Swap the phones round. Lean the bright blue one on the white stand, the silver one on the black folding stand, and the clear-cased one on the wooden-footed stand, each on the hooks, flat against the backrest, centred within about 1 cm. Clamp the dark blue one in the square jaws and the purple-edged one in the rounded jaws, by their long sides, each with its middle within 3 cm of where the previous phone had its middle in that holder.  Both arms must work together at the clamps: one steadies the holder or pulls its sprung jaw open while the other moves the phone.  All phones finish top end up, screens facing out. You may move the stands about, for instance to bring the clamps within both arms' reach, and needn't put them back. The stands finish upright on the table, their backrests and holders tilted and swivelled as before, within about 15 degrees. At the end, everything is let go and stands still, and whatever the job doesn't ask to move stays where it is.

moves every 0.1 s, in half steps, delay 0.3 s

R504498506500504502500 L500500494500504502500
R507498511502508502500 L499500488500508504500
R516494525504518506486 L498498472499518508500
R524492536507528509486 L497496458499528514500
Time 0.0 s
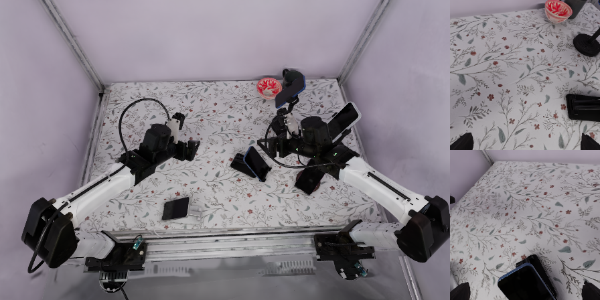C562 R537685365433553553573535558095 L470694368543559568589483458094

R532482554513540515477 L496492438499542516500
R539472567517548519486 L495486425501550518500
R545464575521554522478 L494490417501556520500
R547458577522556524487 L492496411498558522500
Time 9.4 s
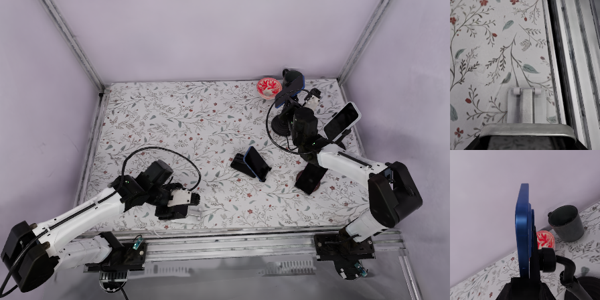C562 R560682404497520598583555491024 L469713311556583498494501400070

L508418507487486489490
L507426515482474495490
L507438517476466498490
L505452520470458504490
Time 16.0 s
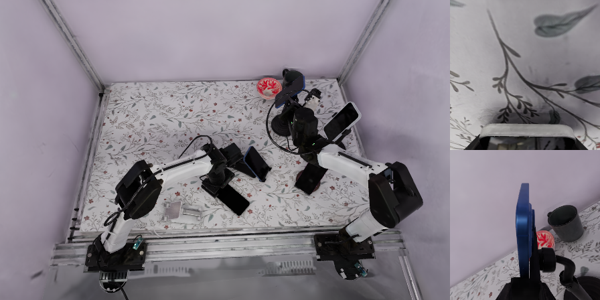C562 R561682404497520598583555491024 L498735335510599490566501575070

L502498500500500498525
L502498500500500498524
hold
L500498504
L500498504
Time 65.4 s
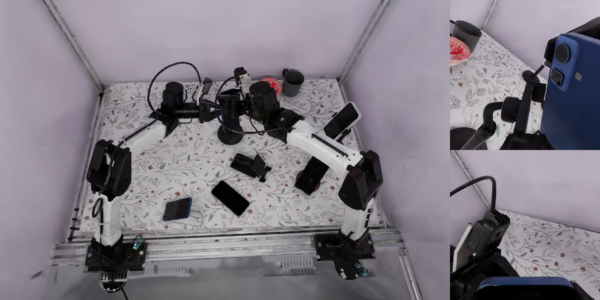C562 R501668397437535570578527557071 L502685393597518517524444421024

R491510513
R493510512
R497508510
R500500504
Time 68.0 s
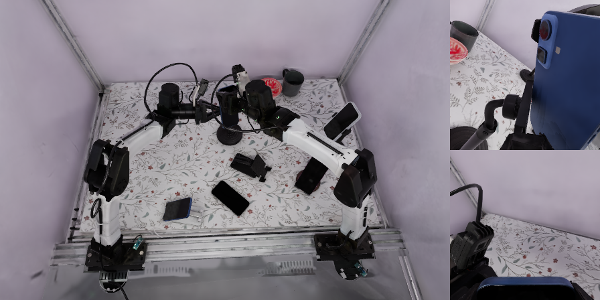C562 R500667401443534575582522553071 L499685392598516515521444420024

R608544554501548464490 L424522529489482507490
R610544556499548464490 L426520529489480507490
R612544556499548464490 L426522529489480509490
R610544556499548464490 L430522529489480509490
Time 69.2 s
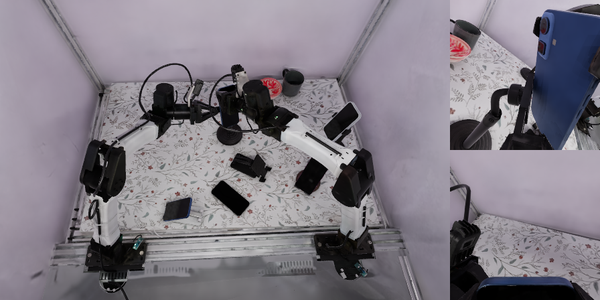C562 R501667401446535577584520550071 L495685392598516515521444420024

R611544552500544466490 L434520529489480507490
R611544552498544466490 L430520529489480507490
R609544552498544466490 L428520527489480507490
R609544552498544466490 L426520527489480507490
R609544552498544466490 L426522527489480507490
R609544552498544466490 L428520527489480507490
R609544552498544466490 L430520527489480507490
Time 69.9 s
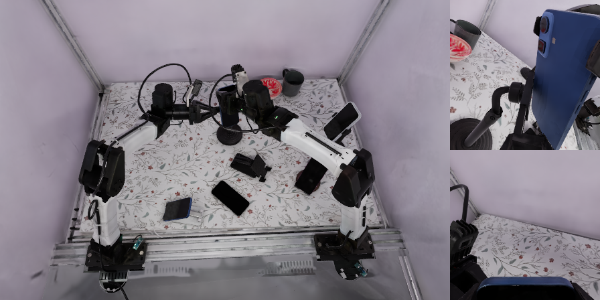C562 R501667401446535577584520550071 L494685392598516515521444420024

R609544552498544466490 L434520527489480507490
R609544552498544466490 L434520527489480507490
R609544552498544466490 L436520528489480507490
R609544552498544466490 L436520528489480507490
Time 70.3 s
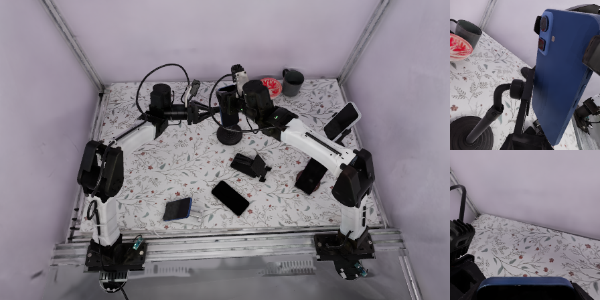C562 R501667401446535577584520550071 L493685392598516515521444420024

R609544552498544466490 L436520530489480507490
R609544552498544466490 L436520528489480507490
R609544552498544466490 L436520530489480507490
R611544552498544466490 L436520528489480507490
R609544552501546464490 L434520529489480507490
R609544552501550462490 L434520529489480507490
R609546552501556456490 L434520529489480507490
R610546554502564450490 L436520530489480507490
R612544554502572444490 L436520530489480507490
R617544552502576440490 L438520528489480507490
R623542549504578438490 L440520528489480509490
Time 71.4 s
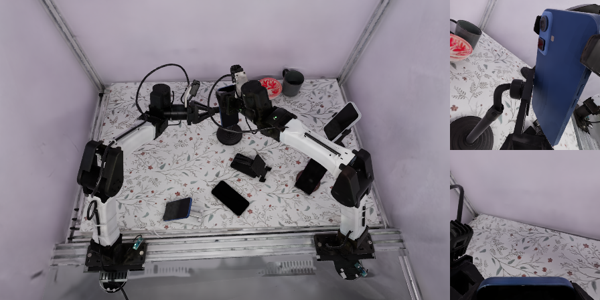C562 R500667401448535578585519549071 L492686391598516515521445419024

R627540545504580438490 L442520526489482509490
R629538543504578438490 L444520524489482509490
R631534541504576438490 L444518526489482507490
R628532537504568444490 L452518525491482507490
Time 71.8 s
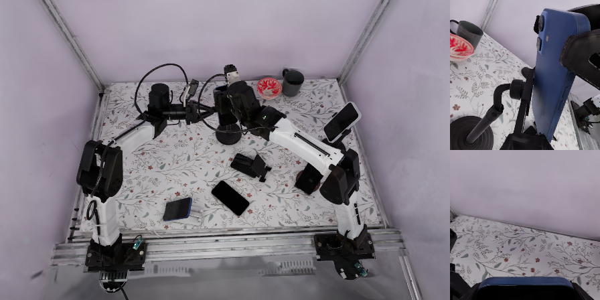C562 R499668403464538585593508535071 L491685392598516515521444420024

R626532533502562448490 L458516523491484507490
R616530528501554454490 L475516520489484507490
R608530526499548458490 L489514519491486507490
R595530521499540464490 L505510518491488507490
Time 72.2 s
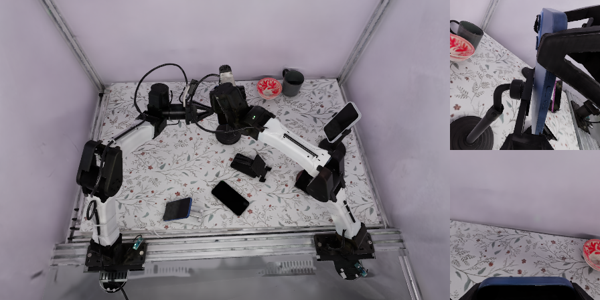C562 R499669405480538590598499522071 L491685392598516515521445420024

R583530516498532470490 L517508519494488506490
R581528516498530472490 L511508519494490506490
R571528515498526474490 L509506517494492504490
R559528512498522478490 L511504513496492504490
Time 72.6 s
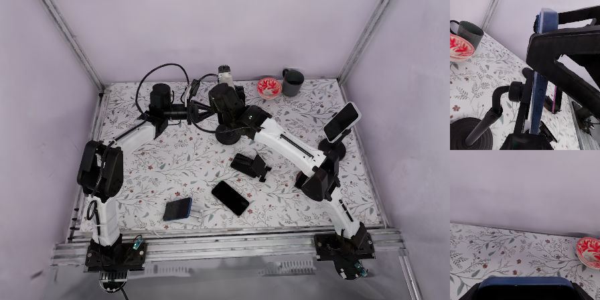C562 R499669405485538591598497517071 L493685392597516516522445420024

R553526510497520480490 L515504513496492504490
R548526505497518482490 L513502511496492504490
R542526503497516484490 L513502511498494504490
R536526501497514486490 L516500507498494502490
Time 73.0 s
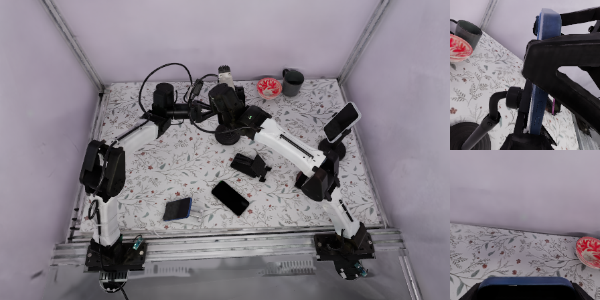C562 R499670405486538591599497517071 L495685392597517515522444420024

R530526498497512488490 L516500505498494502490
R524526496497512490490 L518500503
R521526493497510490490 L520498501
R521526493497510490490 L518498503
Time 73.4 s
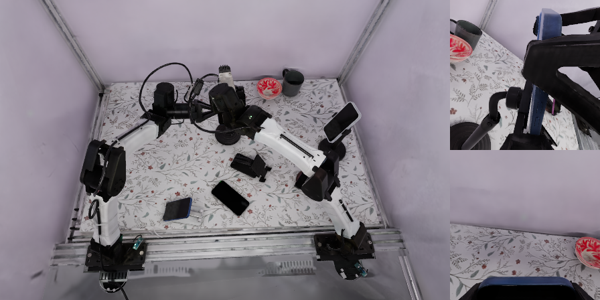C562 R500669405486538591599497517071 L495685392597517515522444420024

R523526494497510490490 L518498503
R523526494497510490490 L518498503
R523526494497510490490 L520498501
R523526494497510490490 L518498503
R523526494497510490490 L518498503
R520524495497510490490 L516498503
R516524497497508492490 L512498505
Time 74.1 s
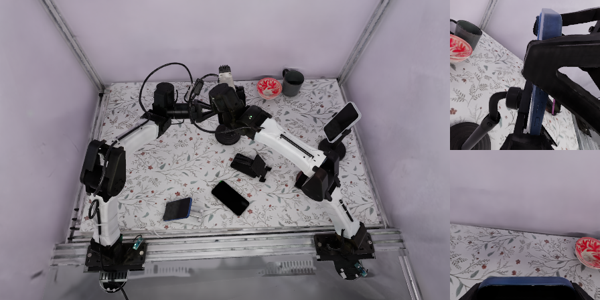C562 R500669405486538591599497516071 L495685392597517515522444420024

R512524499497506492490 L508498505
R508524499494504494490 L502500504
R504524498494502496490 L498500504
R502522498494502496490 L498500504
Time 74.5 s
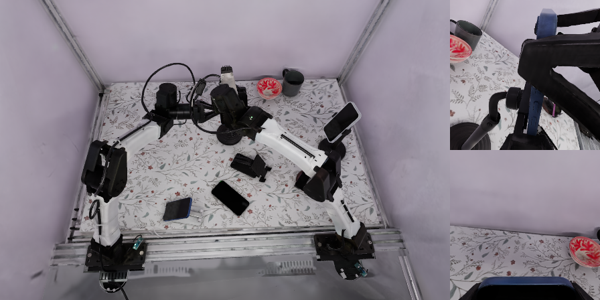C562 R502669405489537592599495513071 L497685392597517516523445420024

R502522498494502496490 L498500502
R502522498494500496490 L496500504
R502522498494500496490 L496500504
R502520498494500496490 L496500502
R502522498494500496490 L496500502
R502520498494500496490 L496500502
R502520498494500496490
R500520498494500496490
R500520498494500496490
R500520498494500496490
R502520498494500496490
R502520498494500496490
R502520498494500496490
R500520498494500496524 L498500502500500500525
R500520498494500496524 L498500502500502500525
R500520498494500496523 L498500502500502500523
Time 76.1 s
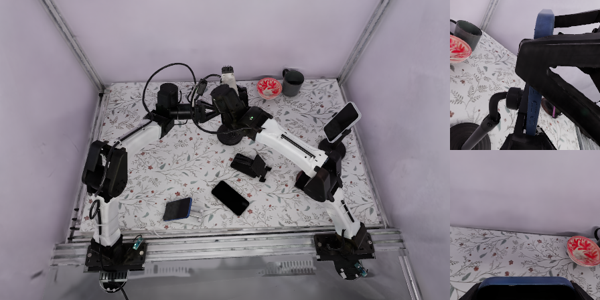C562 R503669405491537593599495512071 L498685392597517517524445420024

R492506501 L498498500510504501500
R488496503502492500500 L500488500516504499500
R486492503502492500500 L502484500518504497500
R486492503502492502500 L502484500518504497500
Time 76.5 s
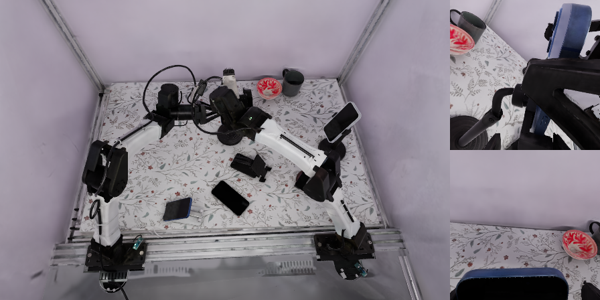C562 R505673405495540592599492509094 L498687392596520517526438426047

R484490495502492502500 L496482500516504497500
R487486489502494502500 L492482497514504497500
R490480471502494502500 L476482494510504497500
R493474453500494502500 L465482489506504498500
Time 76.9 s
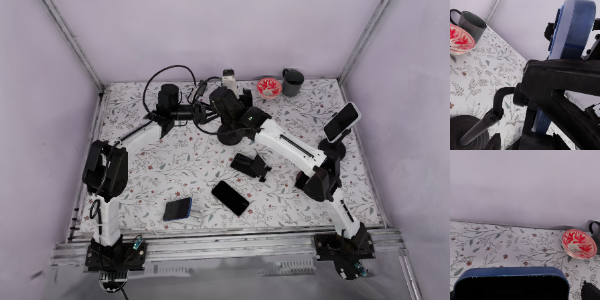C562 R505673405495540591599492509094 L498687392596520517526440424047

R503468430494490502500 L453480487504504498500
R510454411490486499500 L447478482
R519450397480480499500 L456480477
R526448394474476500500 L462482475
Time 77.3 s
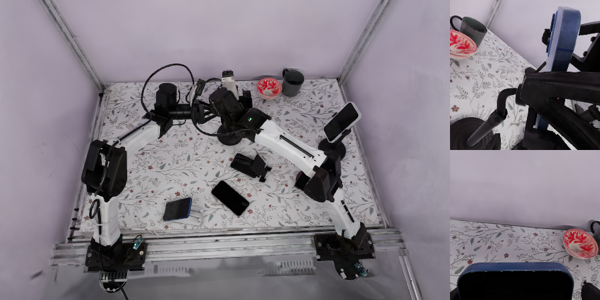C562 R504675403494541591599491510094 L496687394597519518525443422047

R523468397470476500500 L476494476
R517498401466476498500 L484506477494502502500
R508512416470480496500 L487510481492502501500
R500530418472480494500 L487510481492500501500
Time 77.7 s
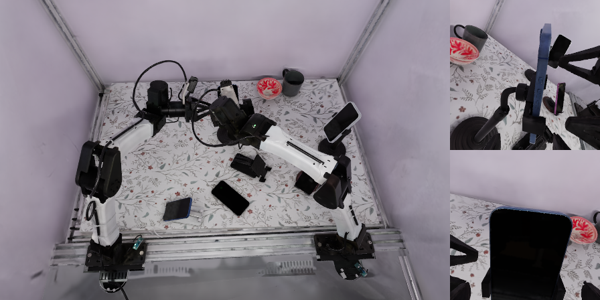C562 R505674390488551585597487522094 L490683393597517518524446419047

R496534419472482494500 L487506483492500501500
R496530421474482496500 L487506483492500501500
R494522421474482498500 L489502487494500502500
R494524421474482498500 L491498491
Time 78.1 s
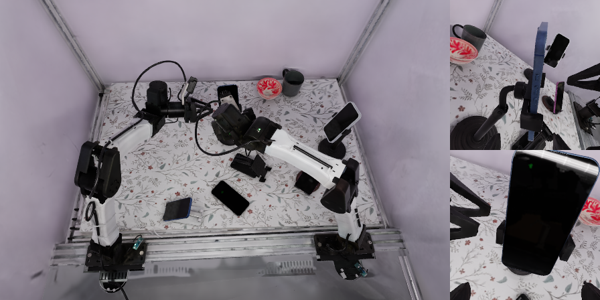C562 R505679381484563576593485532094 L490683393597517517524446419047

R495522423474482498500 L494502496
R496524421474482498500 L498506496
R494526419472480498500 L500510498
R496526421474480498500 L502508500
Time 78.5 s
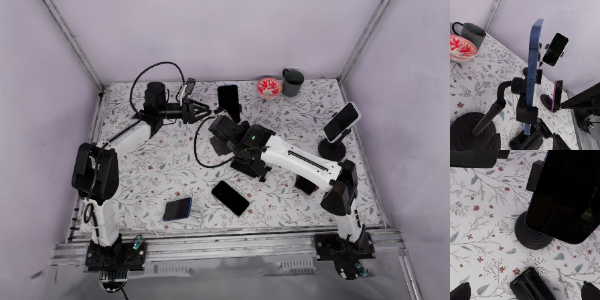C562 R504690371483575564588483544094 L489683391597517517524445420047

R494526421474480498500 L502506500
R492532421472480496500
R491530423474480496500
R490538421472478494500
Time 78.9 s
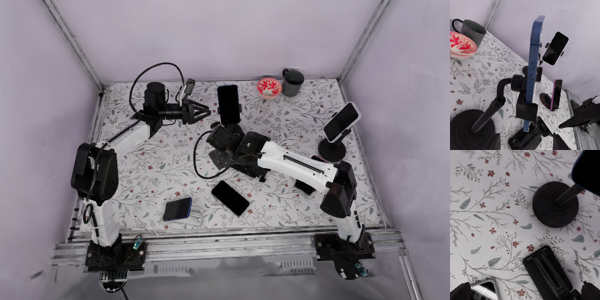C562 R502701359482585549583486555094 L488683391597518517524444421047

R492552421472478492500
R493554425473478490500
R496544442479482490500
R498536450480484493500
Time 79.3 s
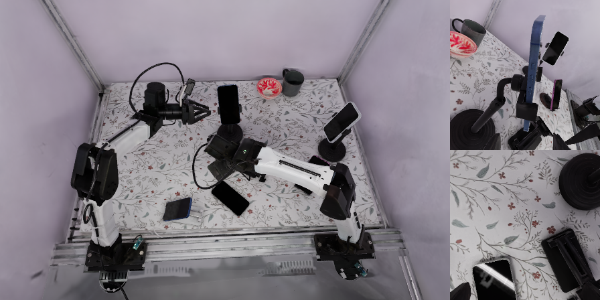C562 R501707349480591536577491563094 L488683391597518517524444421047

R499528456482486493500
R499524456484488495500
R499524458486488495500
R501520462488490495500
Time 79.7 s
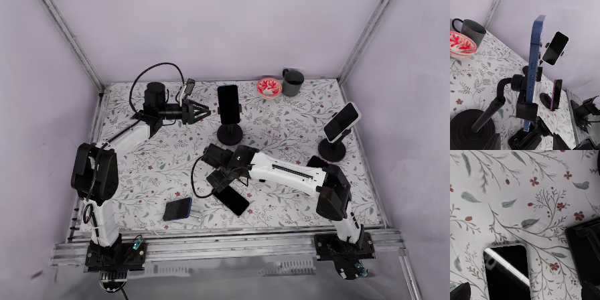C562 R500715341482595525571495570094 L488683391597518517524444421047

R502514468490492495500
R502512474490492497500
R502510474492494495500
R502510472492492495500
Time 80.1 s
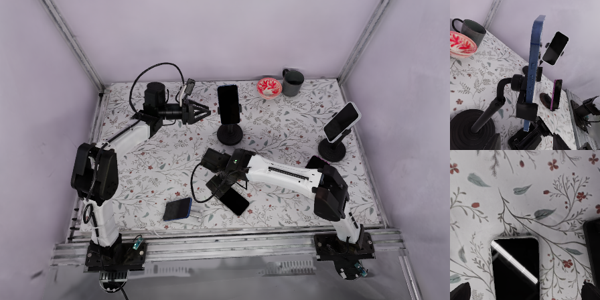C562 R499719337483597518568498573094 L488683391597518517524444421047

R502510474492494495500
R504504478494494498500
R503498484494496500500
R505494486
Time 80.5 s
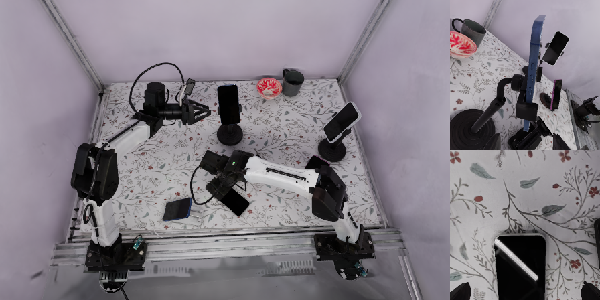C562 R499721335484598515566499575094 L488683391597518517524444421047

R505494488
R505494490
R505492492
R502490494
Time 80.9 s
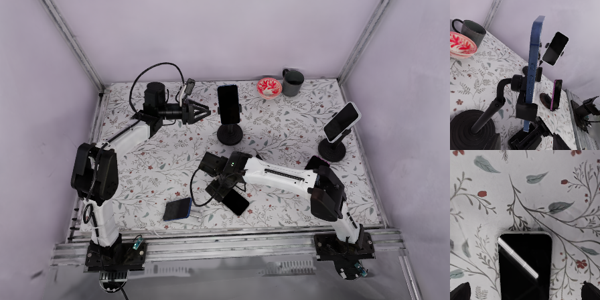C562 R499722334485598513565500576094 L488683391597518517524444421047

R502490496
R500490496
R500490498
R498488500
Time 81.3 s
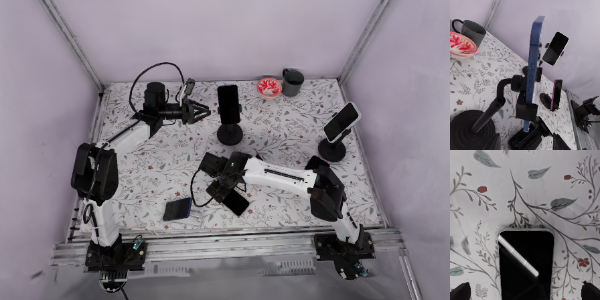C562 R499723333485598512565501576094 L488683391597518517524444421047

R498488500
R498488502
R498490502
R498492502
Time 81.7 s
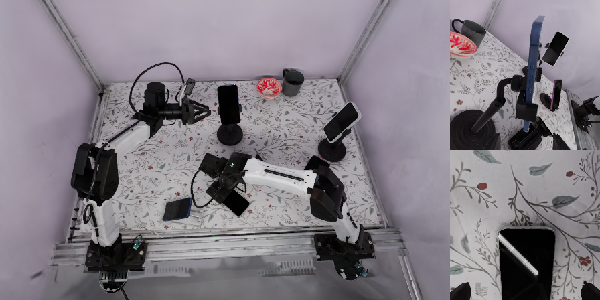C562 R500723332486598511564501577094 L488683391597518517524444421047

hold
hold
hold
R498506500
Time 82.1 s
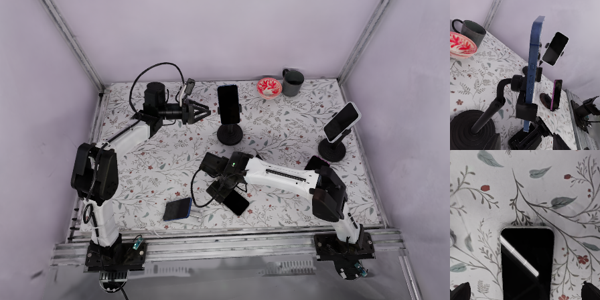C562 R500721332485598512564501577094 L488683391597518517524444421047

R496512502
R494528504502500498500
R491542507502502496500
R489558509
R487568513504502494500
R489576515505504492500
R493568514503504492500
R493560514504504494500
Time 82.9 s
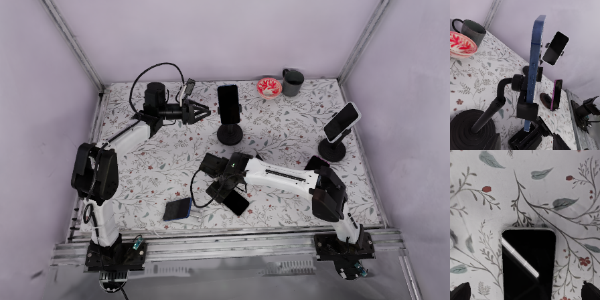C562 R499722332484598512564501577094 L488683391597518517524444421047

R495554514504504494500
R495554516504504494500
R495558514502504494500
R497556512502504494500
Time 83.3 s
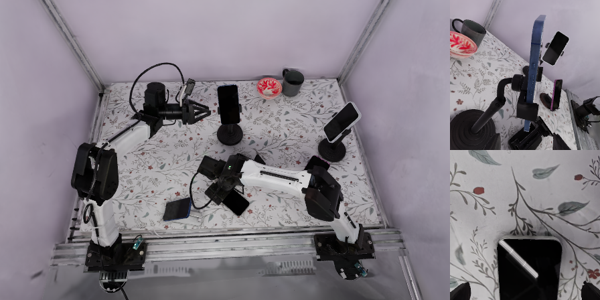C562 R498727333486598512564500577094 L488683391597518517524444421047

R497554512502504494500
R497552514504504494500
R499548512504504494500
R499544512502504494500
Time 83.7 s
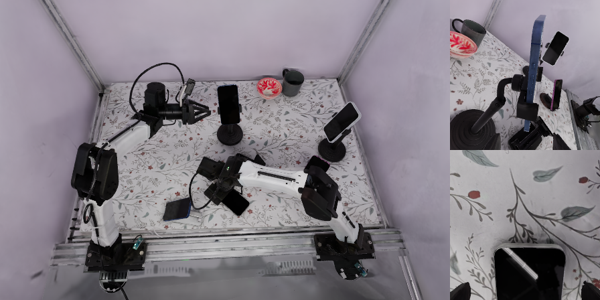C562 R497730333486598512564500577094 L488683391597518517524444421047

R501540510502504494500
R501538510502504494500
R501536510502504494500
R501536510502504494500
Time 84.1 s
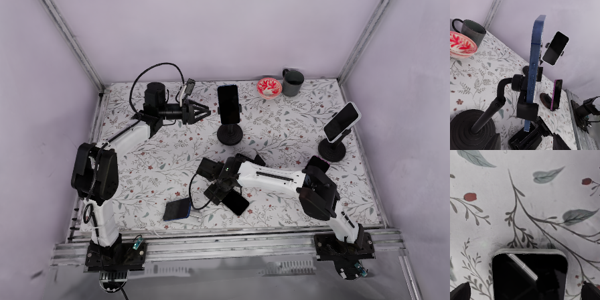C562 R497732334486598513564499577094 L488683391597518517524444421047

R501532508502504494500
R500520506
R498502506
R498498504
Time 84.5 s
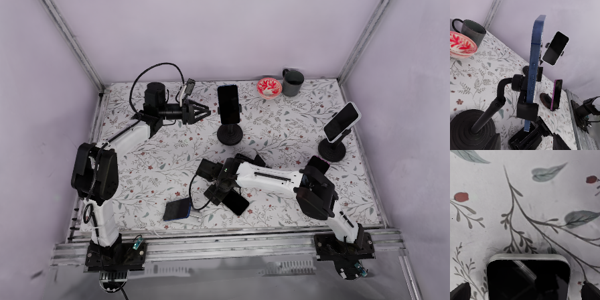C562 R497734334488598513564498577094 L488683391597518517524444421047

R496498504
R498498504502502502460
R498498506502502502460
R498500504502502502460
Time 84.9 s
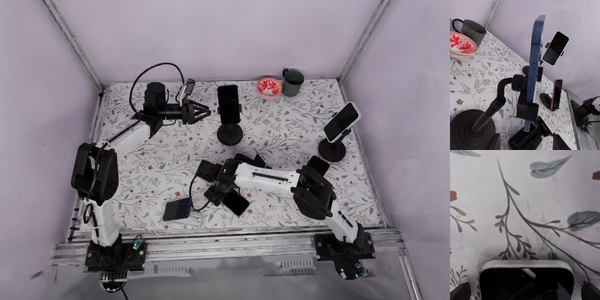C562 R498737334489599513565497576094 L488683391597518517524444421047

R498500502502500500460
R498500502502500500460
R498500502502500500460
R498494502
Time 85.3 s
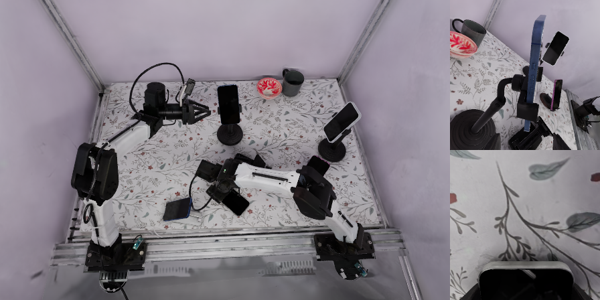C562 R497737335489598514565497576070 L488684391597518517524444421047

R498486502
R498468502
R498452502
R505422510503496508490
R511398515505494514490
R528374524510490525490
R540348531516484535490
